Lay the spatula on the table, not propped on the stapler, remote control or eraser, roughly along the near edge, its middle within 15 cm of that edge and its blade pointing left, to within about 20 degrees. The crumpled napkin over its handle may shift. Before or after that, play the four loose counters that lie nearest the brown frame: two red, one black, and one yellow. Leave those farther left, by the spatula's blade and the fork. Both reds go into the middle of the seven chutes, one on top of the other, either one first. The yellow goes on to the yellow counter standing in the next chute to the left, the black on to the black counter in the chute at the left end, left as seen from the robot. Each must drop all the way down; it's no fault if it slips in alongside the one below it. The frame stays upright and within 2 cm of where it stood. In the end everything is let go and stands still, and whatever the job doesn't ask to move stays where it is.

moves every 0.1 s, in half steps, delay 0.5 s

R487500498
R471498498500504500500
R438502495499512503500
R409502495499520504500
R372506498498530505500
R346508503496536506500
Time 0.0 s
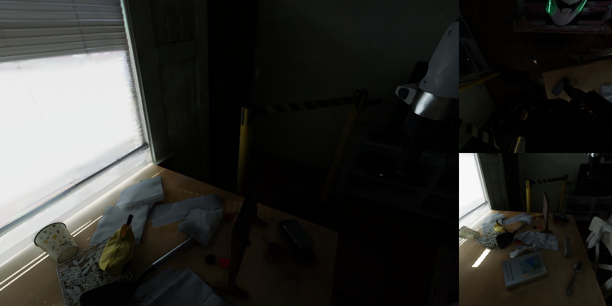C532 R613584366511599513435517426088e686508270

R326510508494542506464
R316510509492544507464
R311508513492546507467
R309506514490548508477
R307504515491548510487
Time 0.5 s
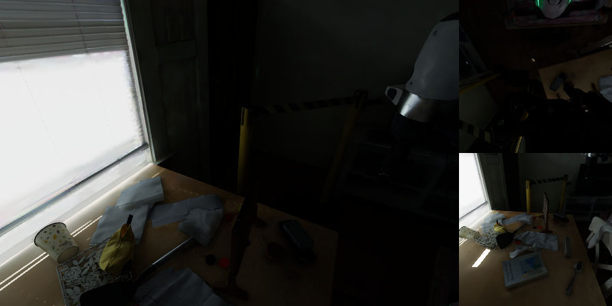C532 R599584364509599513427516434088e680503276

R308504516491548510500
R309504514491548510500
R308506510491550510500
R309510508493550509500
R308512506494550506500
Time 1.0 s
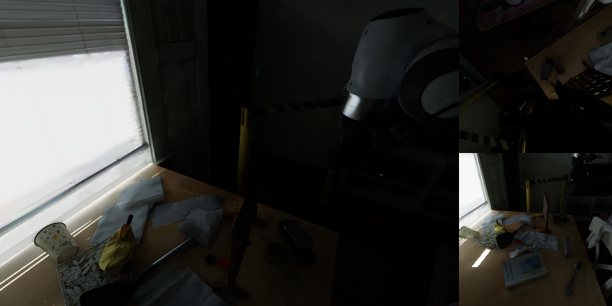C532 R567585364507599509411510456051e660494292

R312520504496550506500
R313526502496550506500
R318538496498552505500
R320546491499552504500
R326560484499552504500
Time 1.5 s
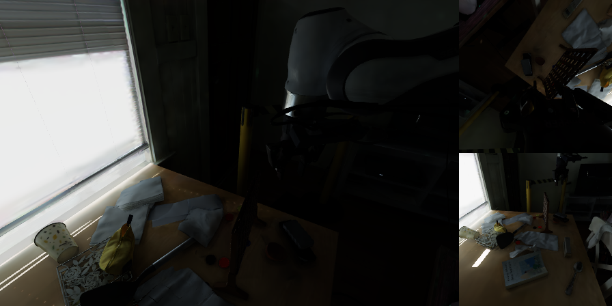C532 R534586363502600504401502484052e640495311

R331570480500552506500
R340582481502552506500
R345592484505552507500
R353606483505552509500
R360616483506552511500
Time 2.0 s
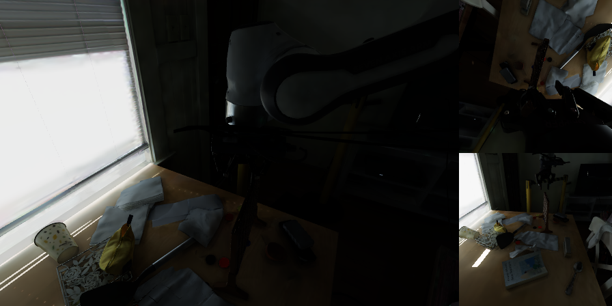C532 R506592360498600502401498512052e621503325

R370624483508548510500
R379630484508546510500
R392624490509540512500
R404618494509534512500
R420600501508528510500
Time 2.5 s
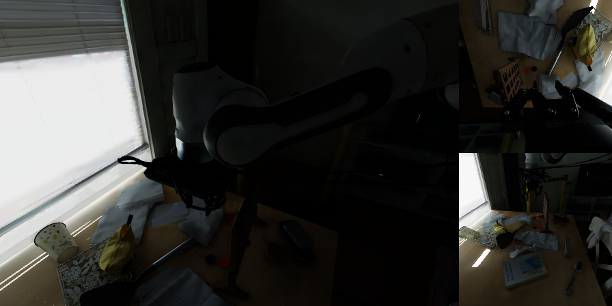C532 R480609353496600503410495543052e600519330

R432584506508522510500
R445558512507514508500
R454540513506510506500
R467518514506506504500
R475504513506504504500
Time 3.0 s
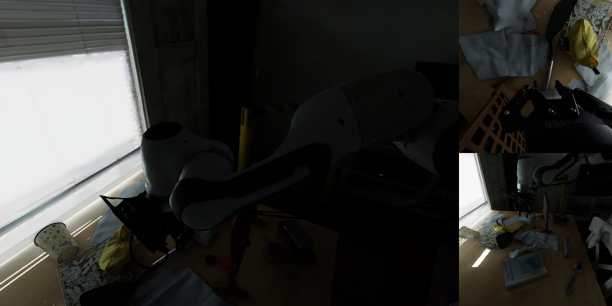C532 R463634347492599507424490564052e585539328

R483496512505504502500
R490492512505504502500
R493492511504504501500
R495494510
R498498507
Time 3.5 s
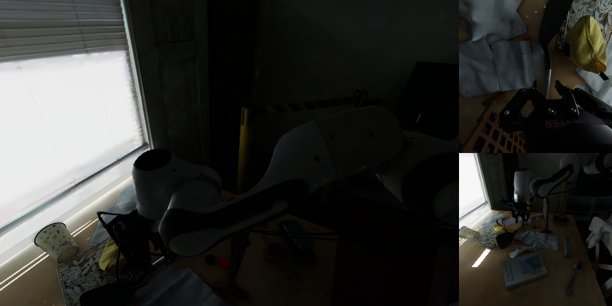C532 R456645346490599509428487568052e579551326

R499500504
hold
hold
hold
hold
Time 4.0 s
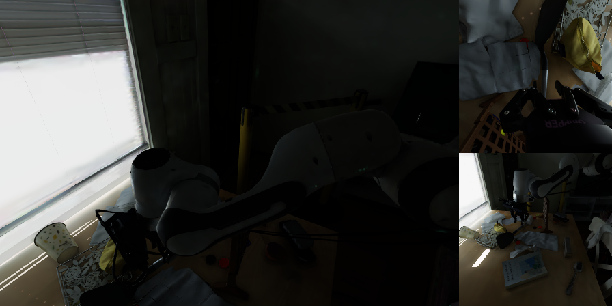C532 R454644347489599510429485569052e578553325

hold
hold
R500506500
R498514501
R495530504503500501500
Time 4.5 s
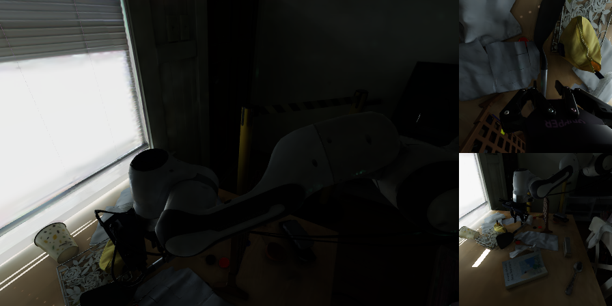C532 R454644348489599511430485570052e578554325

R489542506
R486554507504500505500
R479560508505502507500
R477556506503502508500
R477550506503500508500
R478536504503500508500
R481528505501500508500
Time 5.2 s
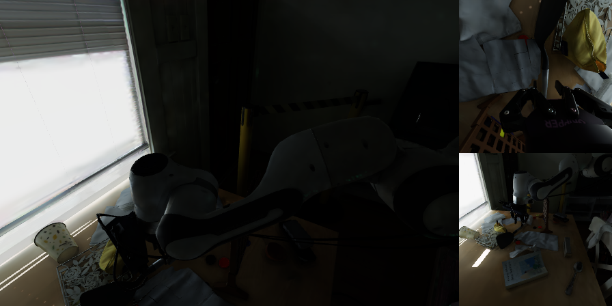C532 R455648348491599512430485570052e577556325

R482518504500500506500
R484512504500500506500
R486506503500500506482
R487504500500500506482
R489502500500498506470
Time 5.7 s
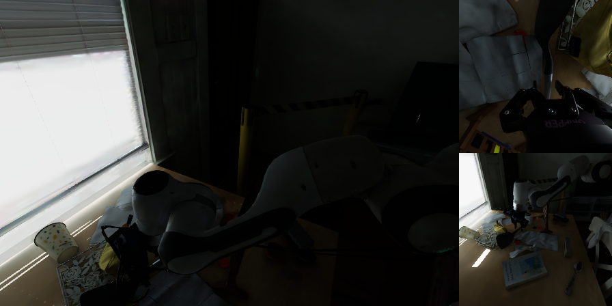C532 R453659349490599514430483570052e576564324

R490500502499498504479
R492500501501500504470
R492500501501500504477
R492500501501500504477
R494502500499500503477
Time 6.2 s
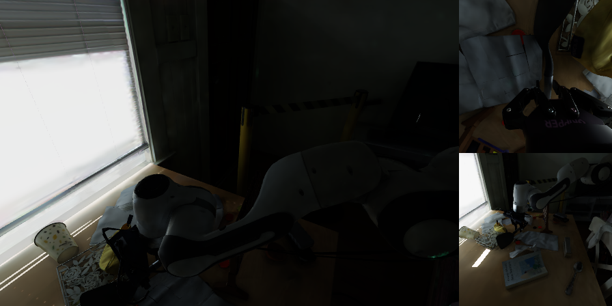C532 R453660349489598514431483570031e576566324

R497492499496500506490
R501482496492500507490
R502472489487500511490
R510460480483500511490
R504458464480500509490
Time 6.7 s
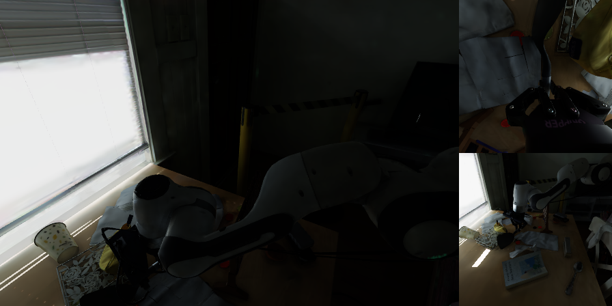C532 R452660349488598514431481570023e576566324

R499458451481500507490
R502458446484498504490
R506462447487498500490
R522450443490496495490
R538436440491496493490
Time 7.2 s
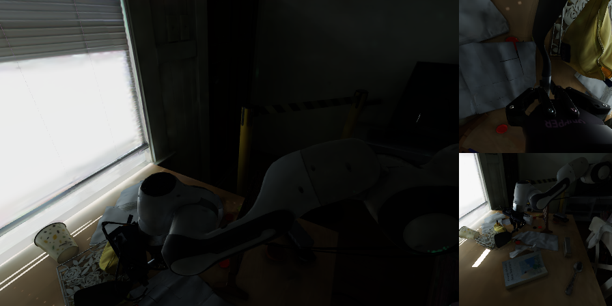C532 R448658350480597512432477570023e576565325

R560418419491494488490
R580402403492494484490
R595398376488490479490
R610400358485488478490
R619416346480484475490
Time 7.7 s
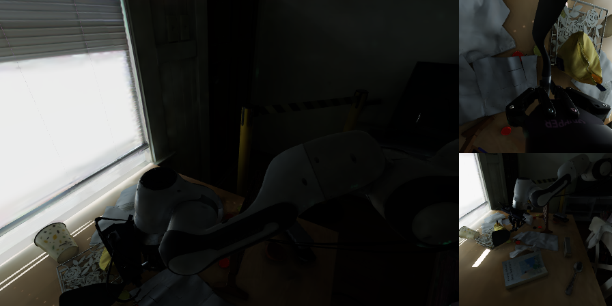C532 R445652343476597507432478570023e577560325

R624432344477480477490
R633452352470476475490
R641464362466472476490
R660470389463468473490
R675470413461466474490
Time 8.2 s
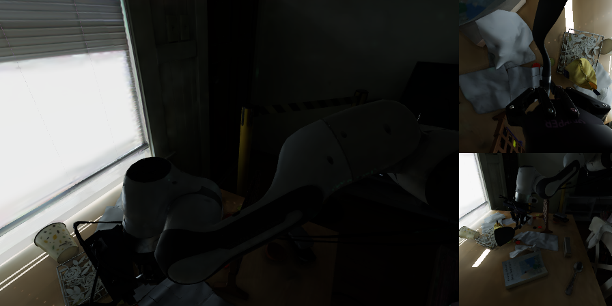C532 R453636322482598501427486566023e581543321

R691466446460468472490
R701462468463470473490
R710458492468472471490
R714456503471472472490
R715456518475476473490
